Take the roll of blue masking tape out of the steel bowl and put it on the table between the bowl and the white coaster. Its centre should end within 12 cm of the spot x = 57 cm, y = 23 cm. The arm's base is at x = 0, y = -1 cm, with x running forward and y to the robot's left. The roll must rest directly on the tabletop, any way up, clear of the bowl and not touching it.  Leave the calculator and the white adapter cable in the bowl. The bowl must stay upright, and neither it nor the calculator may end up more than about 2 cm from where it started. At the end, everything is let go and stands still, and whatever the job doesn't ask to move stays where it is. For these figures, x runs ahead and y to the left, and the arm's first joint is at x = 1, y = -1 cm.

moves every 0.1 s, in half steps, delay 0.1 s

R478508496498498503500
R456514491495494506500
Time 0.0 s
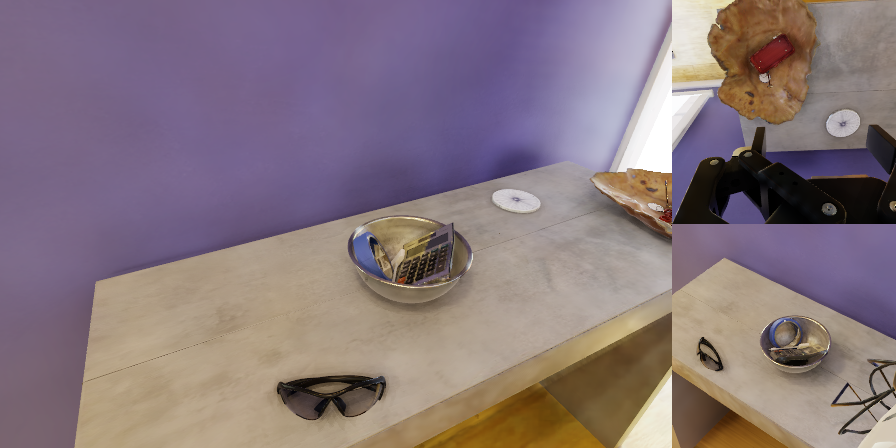C532 R664522404494598520408502461087e702436278

R408530482490490513492
R369542477488486519492
R342552476486484522489
R332558476483484522495
R329560476483484522491
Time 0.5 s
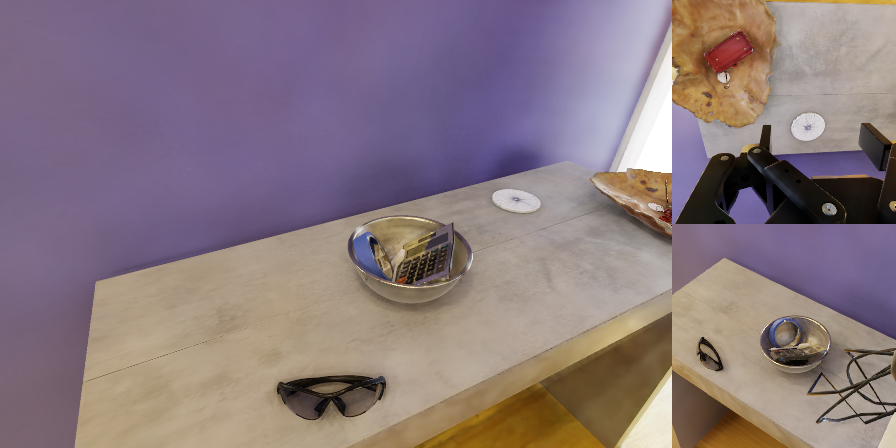C532 R646527399483598513412491453075e705434284

R329560479483484522495
R329558482483482522490
R329556486483480522494
R328556491483480522491
R328558493481480521495
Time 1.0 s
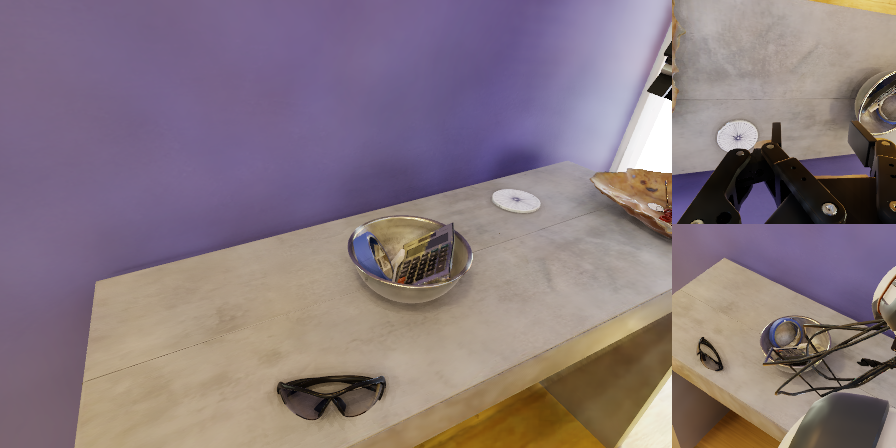C532 R612538390466594498422471445060e699427305

R327560495483480522491
R326562497483480522494
R324564498486482522491
R323566500487482520494
R320566500487480520491
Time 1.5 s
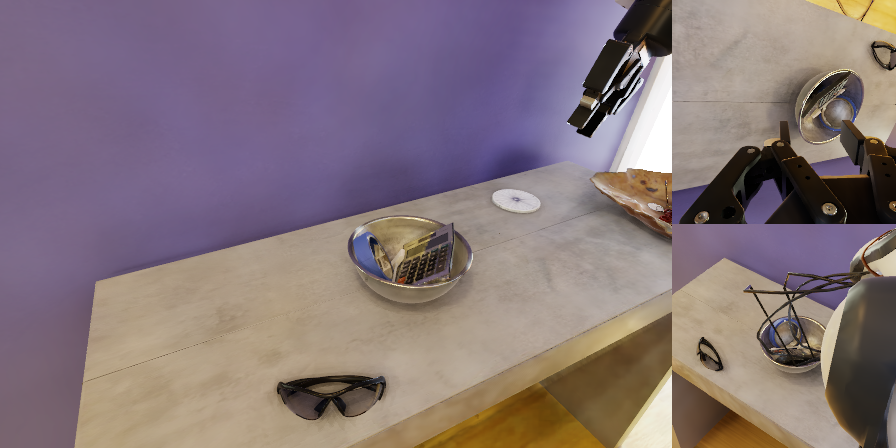C532 R582547383453586482435452441045e679426324

R319568499488480521494
R318570493486480522489
R318570490486480522493
R319576489487482520494
R321580490487484520500
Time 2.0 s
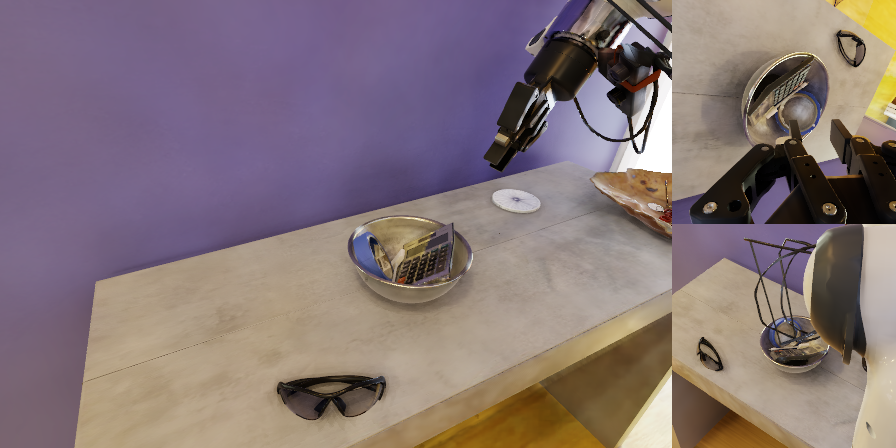C532 R552558379445578469448439439032e654434336

R342584494491488515500
R363586500494492511500
R395570508497496508500
R419552510498498506500
R445528513499498507500
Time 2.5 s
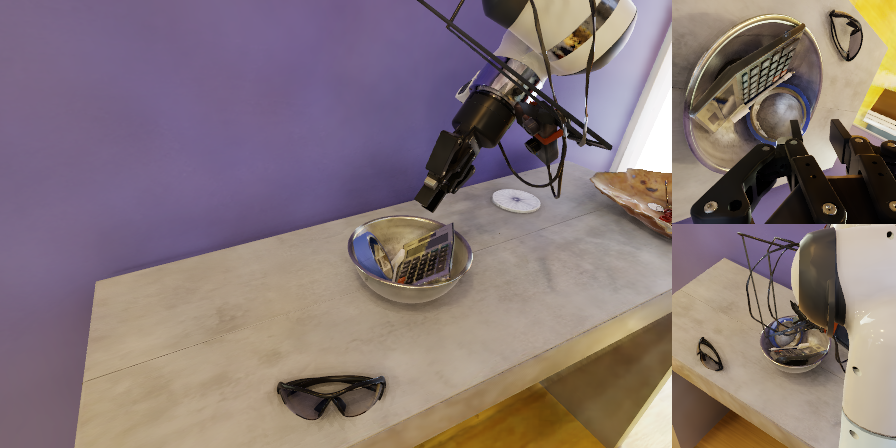C532 R533571376444574463454435440031e637445343

R460510512499500507500
R473498509501500506500
R479494507
R482494507
R485496503
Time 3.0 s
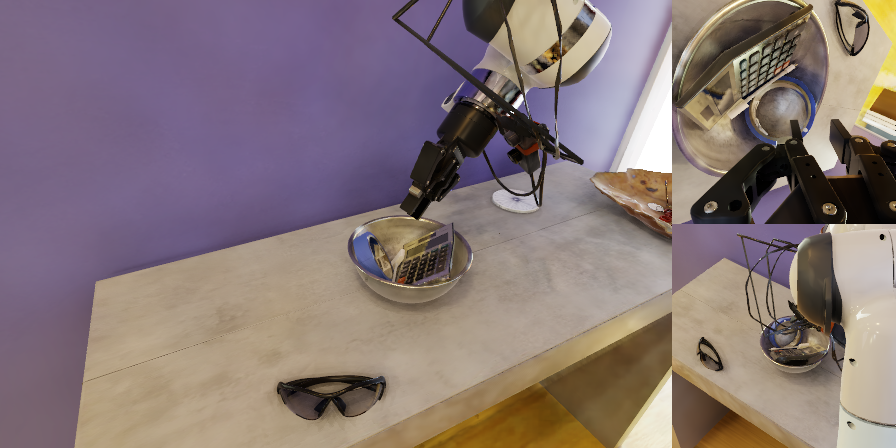C532 R529574377444574463455435439031e633449344

R488498503
R492502501
R496502502
hold
hold
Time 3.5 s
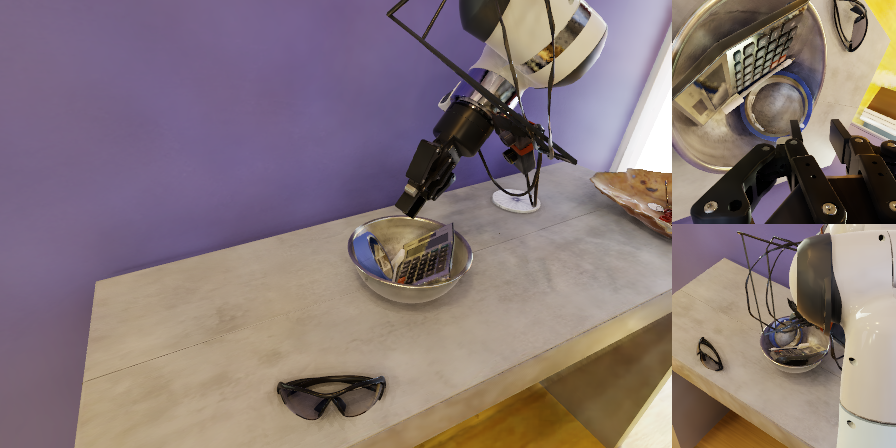C532 R527574377443573463456434439031e633450345

hold
hold
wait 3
R487512490
R476526482
R463540476
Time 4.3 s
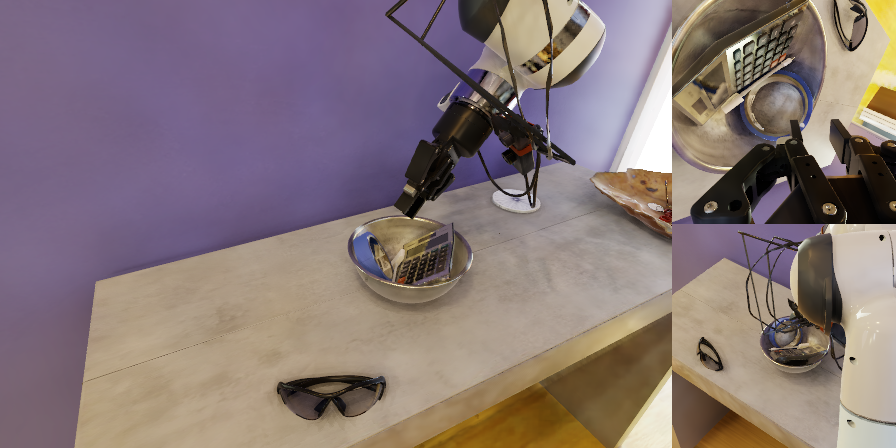C532 R526574377442573463456434440031e632451345

R456550476
R455556480
R457556484
R459552488506504499500
R462546491506504499500
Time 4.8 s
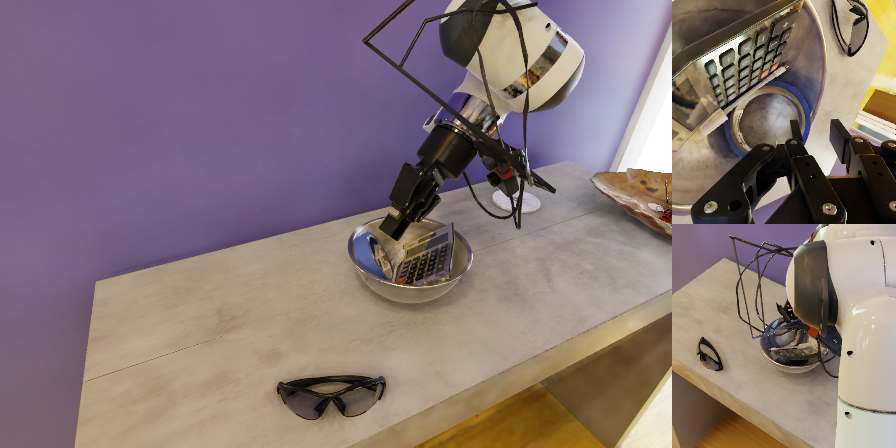C532 R519582371442571460457432441031e627457346

R469538494507502498500
R472532496507502498500
R477526497507502498500
R478524498507504498500
R481524498507504498500
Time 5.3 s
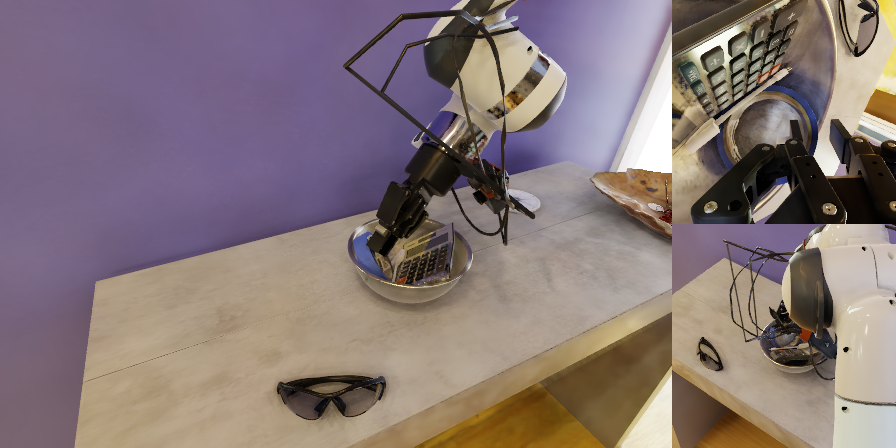C532 R515587369442571460457432441031e624461347

R484520501507504498500
R486520499507502498500
R486520499507502498500
R487518500507502498500
R490514503507502498500
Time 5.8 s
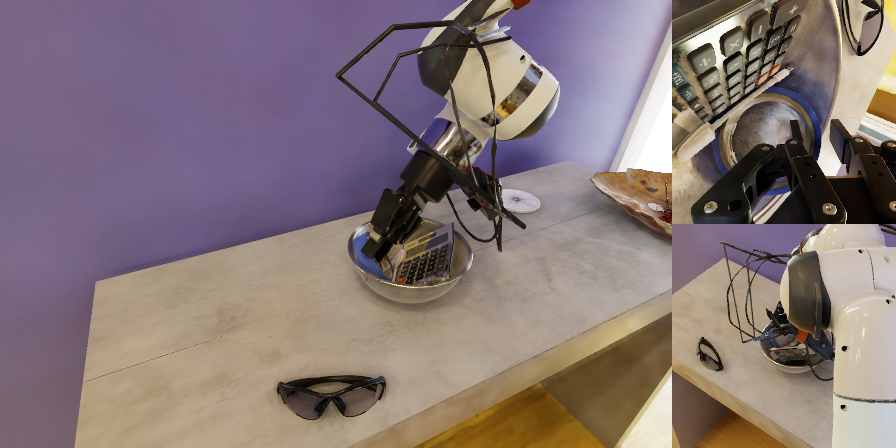C532 R513589368442571460457432441031e622463347

R493512502507502498500
R495510504507502498500
R495508504507502498500
R495508504507502498500
R496508502505502496500
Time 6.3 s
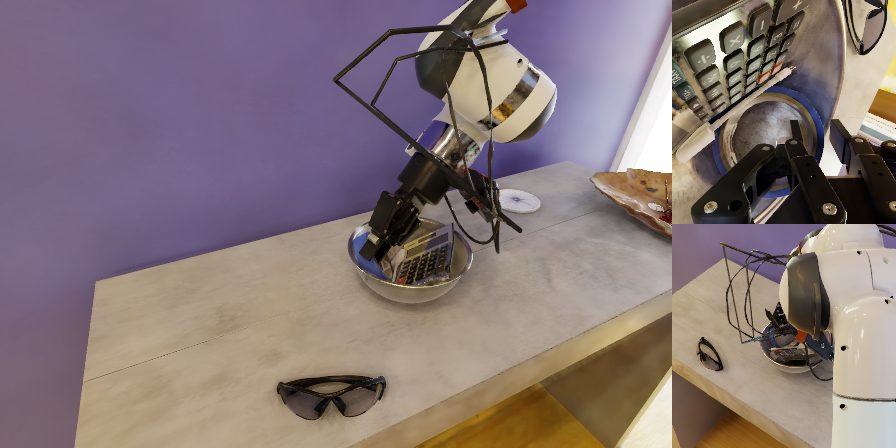C532 R513590368442571461457432441031e622464347

R497506500
R500504503
R502502504
R504500505
R502498504
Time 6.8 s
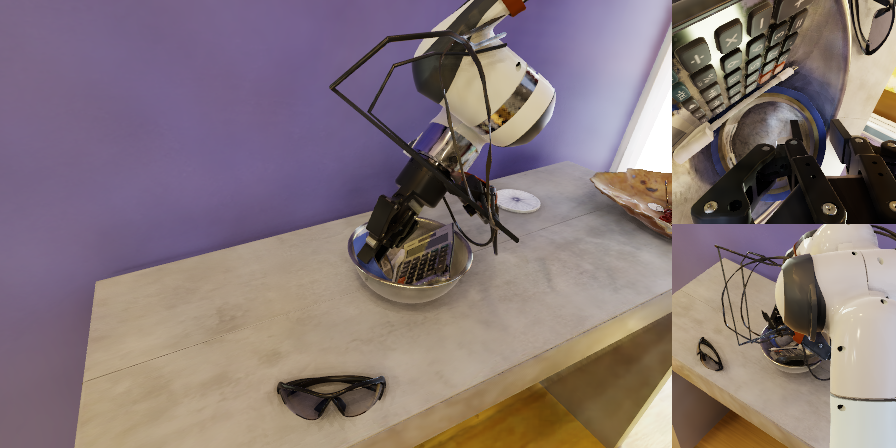C532 R512591368442573463456434439031e621464346

hold
hold
R501498496
R501500496
hold
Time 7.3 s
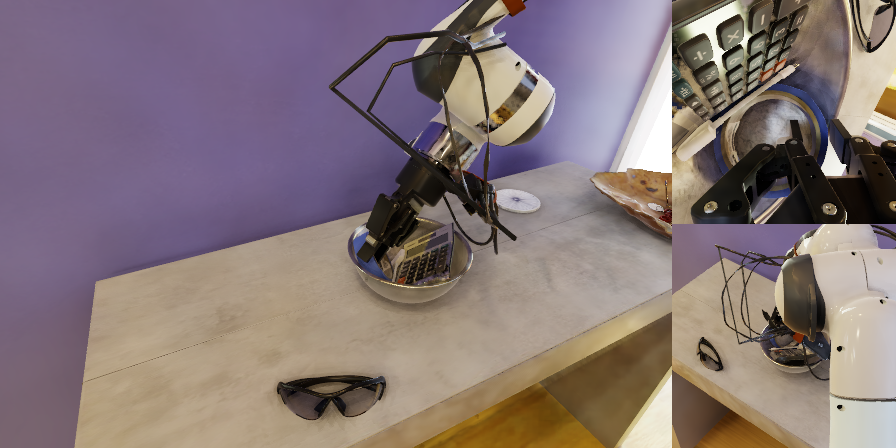C532 R512591368442573463455434440031e621464346

hold
hold
R503500500500500500469
R503500500500500500469
R503500500500500500474
R503500500500500500484
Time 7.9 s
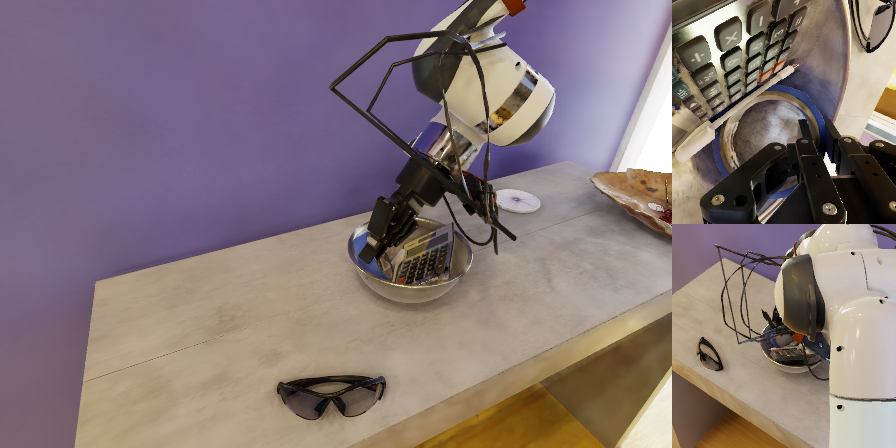C532 R512590369442573463456434440012e621464346

R507504498500500500488
R505502496500500500489
R505502496500500500489
R505502496
R505502496
R505502496
R505502496
R502490497500500503490
R497476498
R495458496502498507490
R492438497504498508490
R492412497503498510490
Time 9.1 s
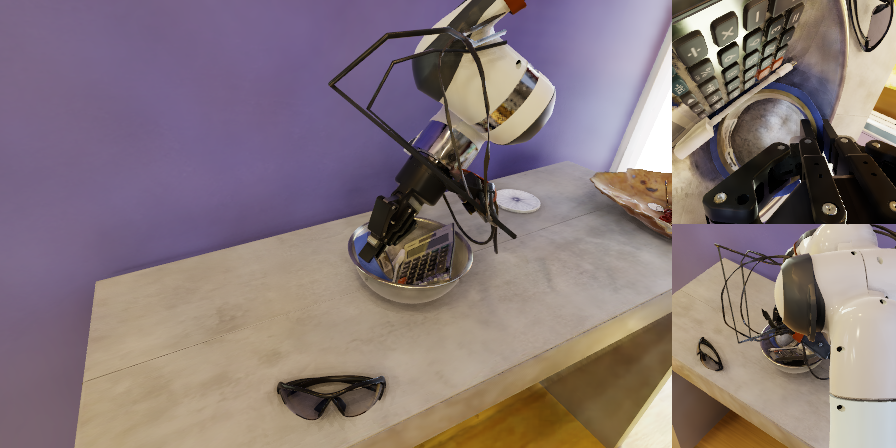C532 R512589368442572463456434440012e622463345

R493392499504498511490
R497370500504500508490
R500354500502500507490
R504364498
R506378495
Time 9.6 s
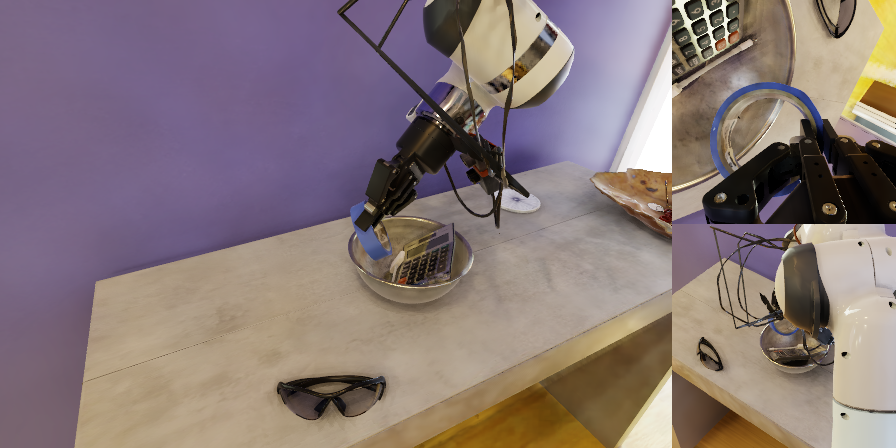C532 R510573369438570465459433439009e627456343

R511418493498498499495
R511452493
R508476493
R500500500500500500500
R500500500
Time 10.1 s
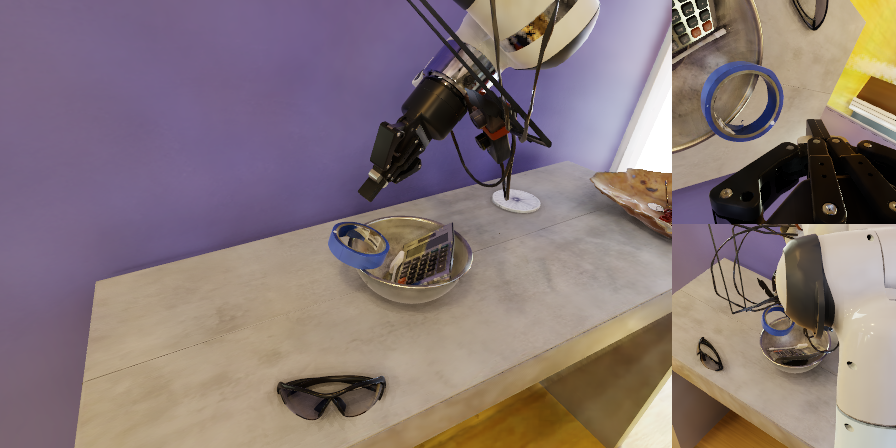C532 R511562368437570466458433439001e632449341

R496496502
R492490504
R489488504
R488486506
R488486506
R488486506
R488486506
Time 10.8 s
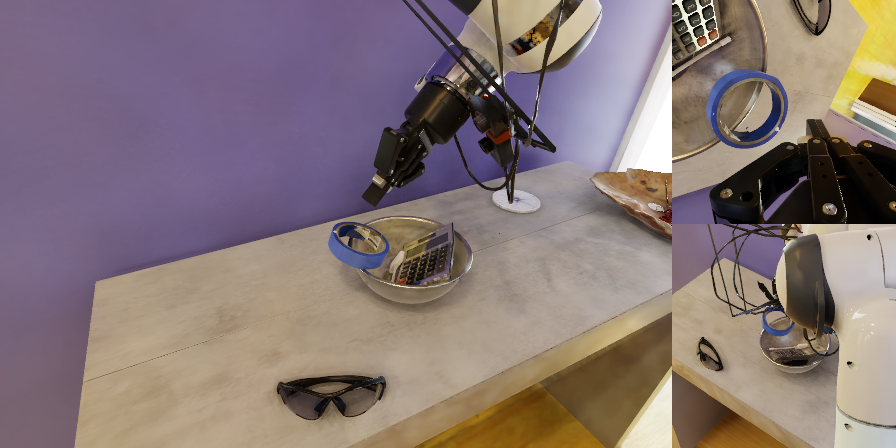C532 R512564368438571465458433439001e632449341

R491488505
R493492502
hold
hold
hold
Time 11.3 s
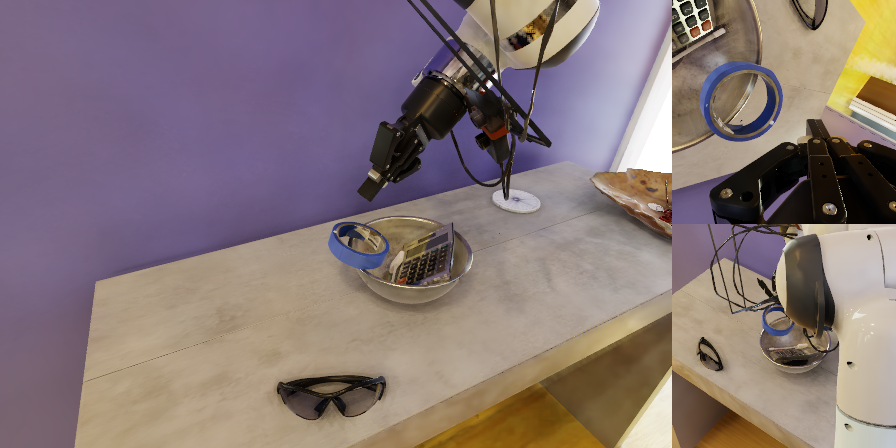C532 R510562368437570466459433439001e632449341

hold
hold
R500506500503502492514
R498512499508504486500
R495520496513504480505
R492524491516506472495
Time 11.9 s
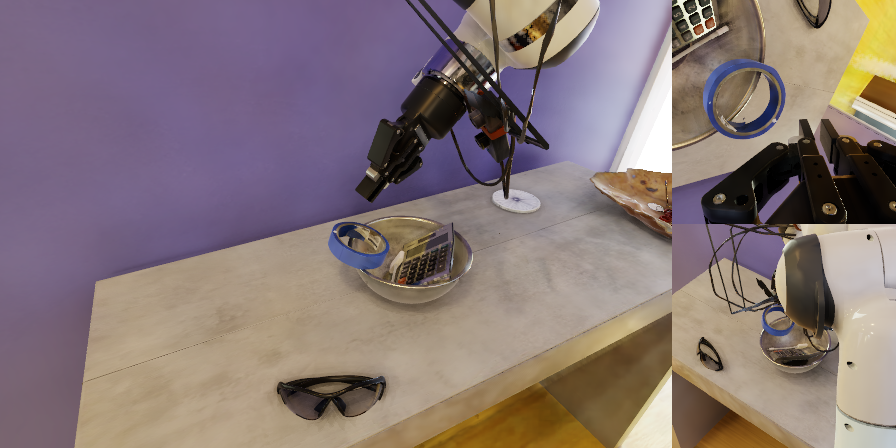C532 R511563369439573468456436437015e631449339

R487528490517508468500
R486530495520510467505
R486534499520510467510
R485538503520510467509
R485540506520510467508
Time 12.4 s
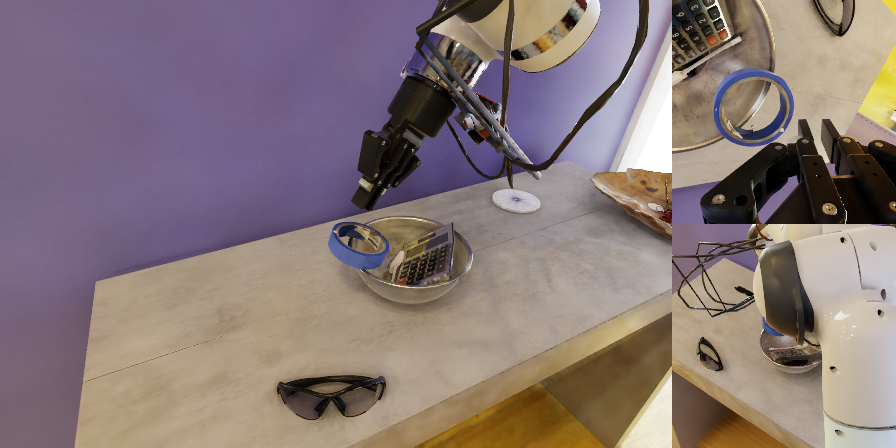C532 R509565366452585478444451433019e628450333

R484540508522512469505
R484540508520510470508
R485538506519510469505
R485542506516508472507
R487546507514508475500
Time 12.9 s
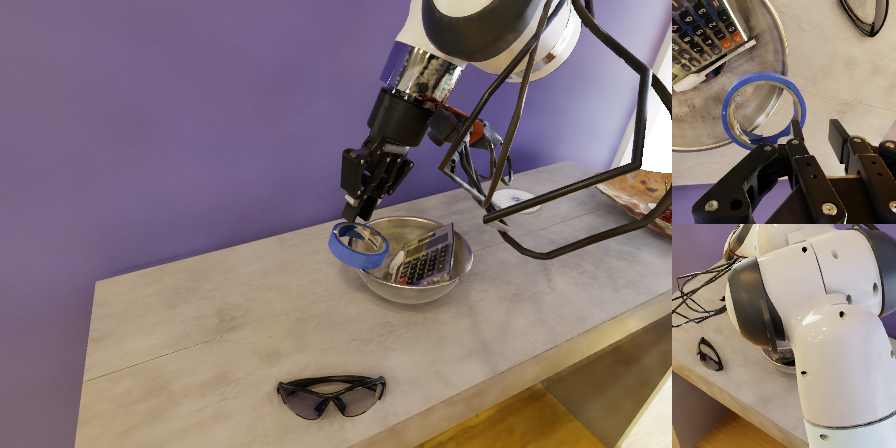C532 R507570365464593490435468431029e622455327

R485554509510506480500
R487558510507504485500
R490552510504504488500
R491544511506502489500
R491536511505502491500
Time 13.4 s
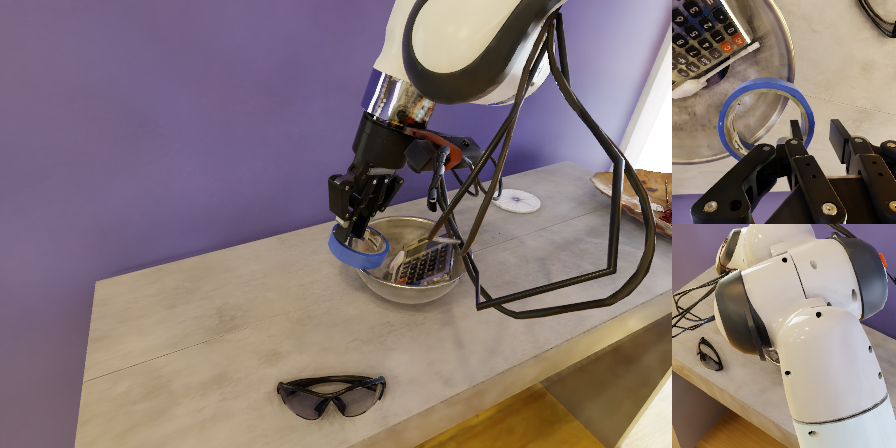C532 R505577365469595493433473431031e618460325

R493530509503502492500
R493528509503504492500
R494524508503504492500
R494524508502504494500
R494526508502504494500
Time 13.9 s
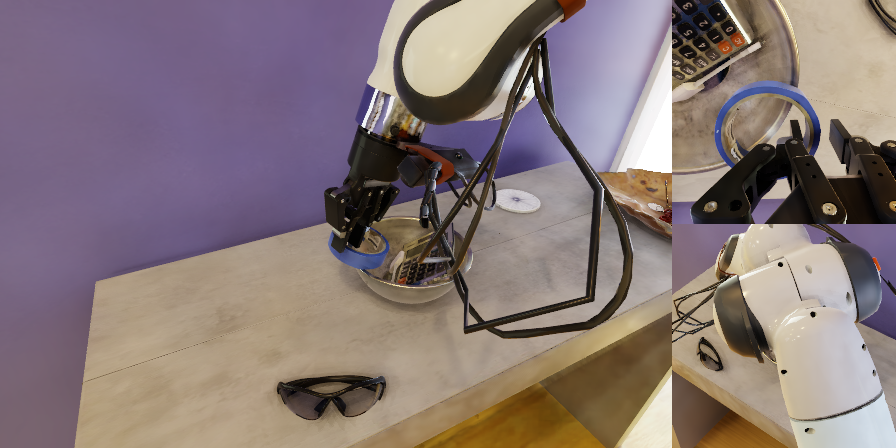C532 R504581365470595494432474431031e616463325

R494524508502504494500
R494520508502504494500
R494516508504502495500
R497512508504502495500
R497510508504502495500
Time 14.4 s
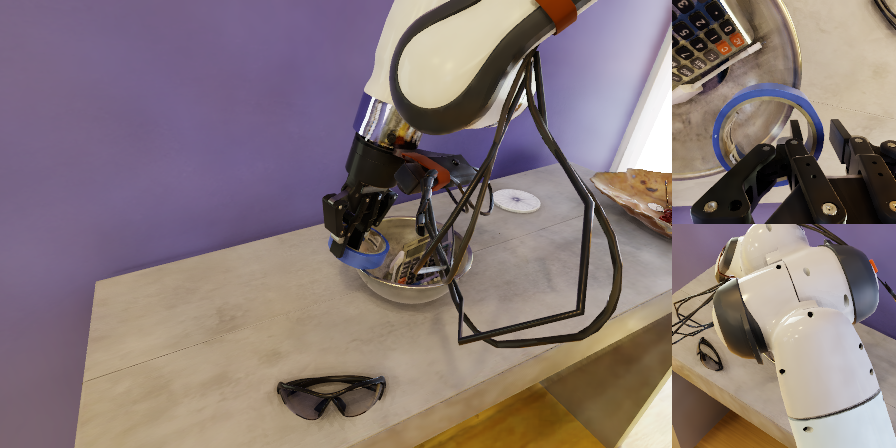C532 R503583365470595494432475431031e615465325

R497508508504502495500
R497510508504502495500
R499510507
R501508506
R502504504
hold
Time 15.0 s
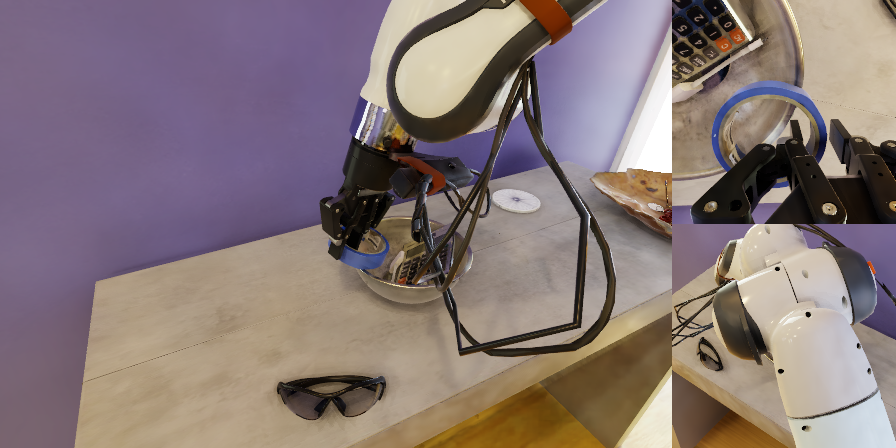C532 R503585366471596496431477431031e614466325

hold
R502496497
R502498497
R502498497
R502500497
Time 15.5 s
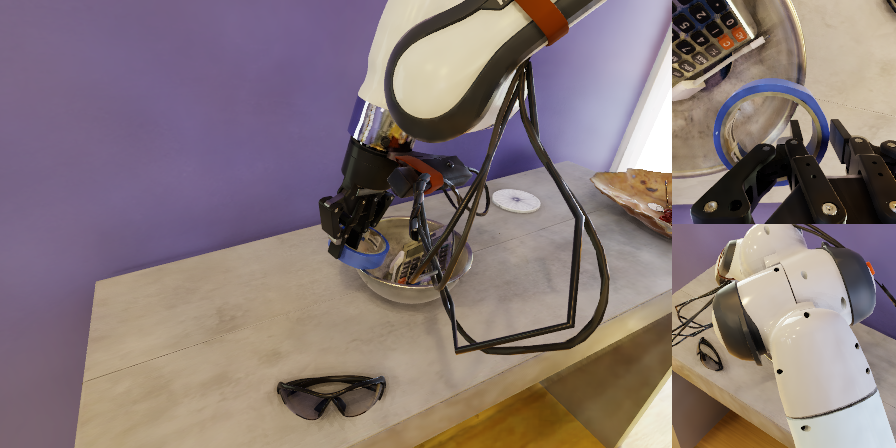C532 R503585366472596496431477431031e614467325

hold
hold
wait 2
R503500500498502499470
R503500500498500499470
R503498500499500502474
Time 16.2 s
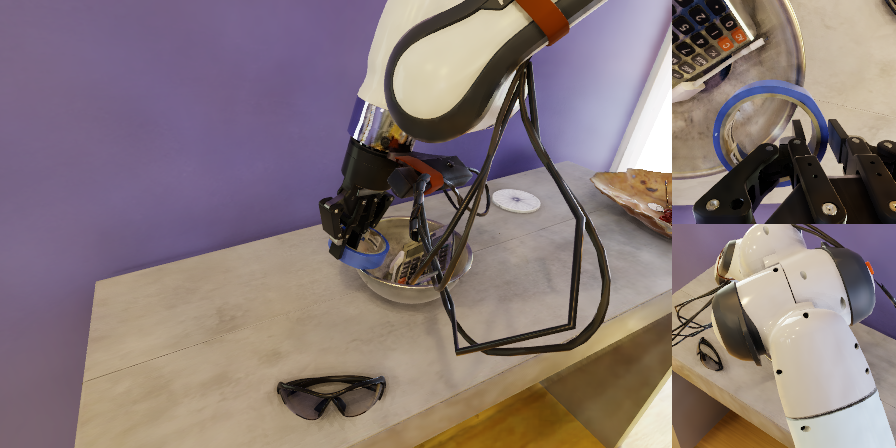C532 R503585366473596496431477431022e614467325

R500498500499500502484
R500498500499500502489
R500498500499500502490
R500498500499500502490
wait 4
R501488498
R500478497
R500464497499500504490
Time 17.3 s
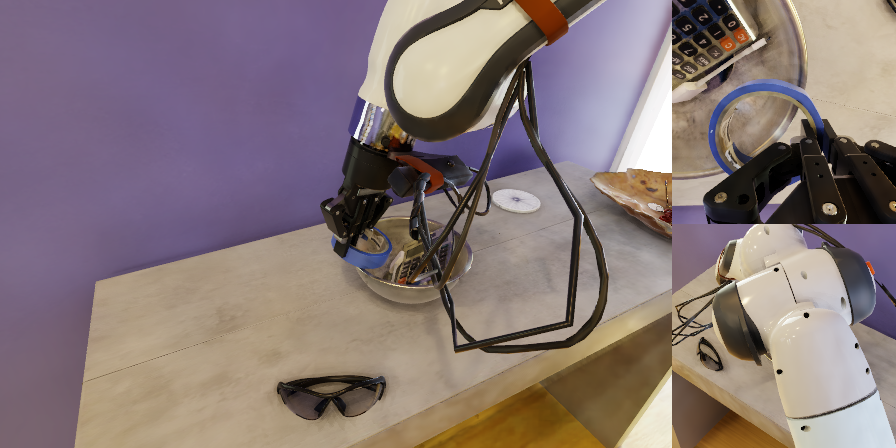C532 R503585367473596496431477432011e614466325

R502456497
R505440496498502506490
R510430497498502506490
R512432497498502506490
R514438495498502506490
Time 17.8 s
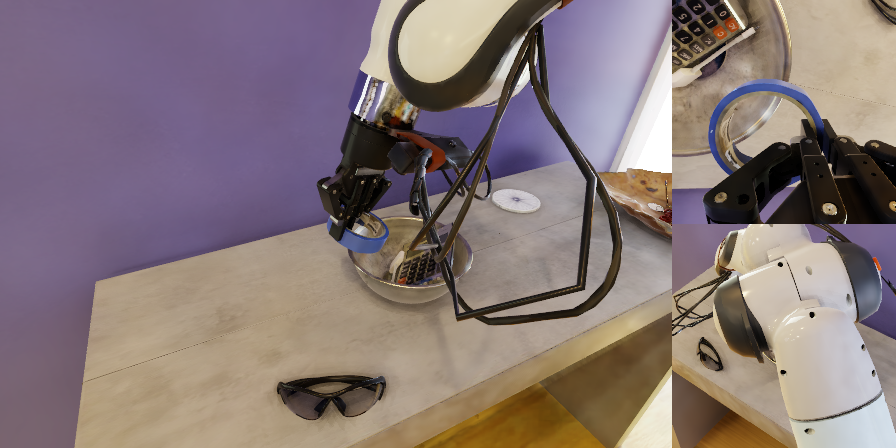C532 R501575367468595496431474432011e617462325

R516460495
R515480494
R514494495
R509500495
R506500495
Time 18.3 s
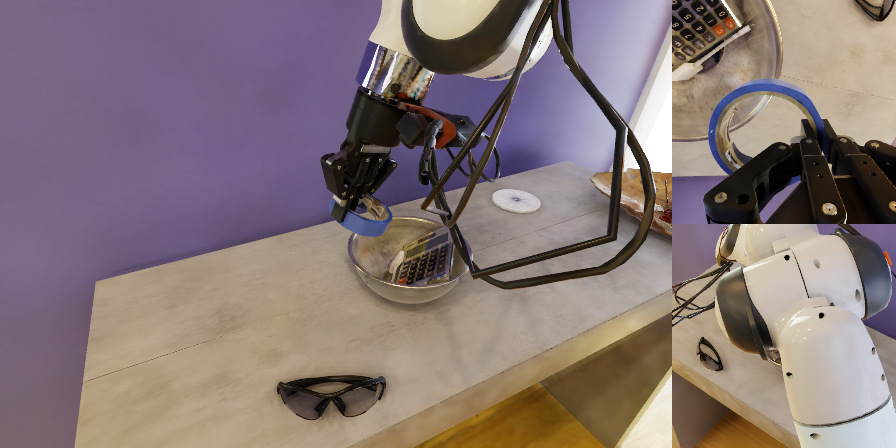C532 R502570367467594495431472433011e620458325

R505498496
R504496495
R502496497
R500496497
hold
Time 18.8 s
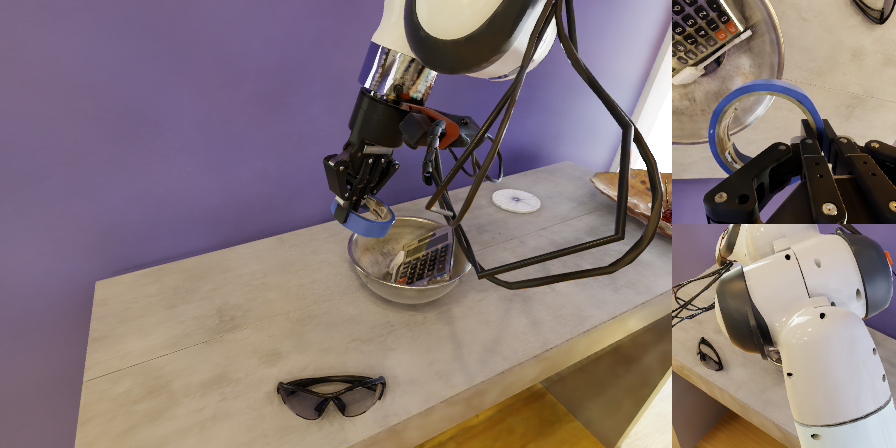C532 R503569366467594495431472433011e620457325

hold
hold
hold
hold
R521504512502492497490
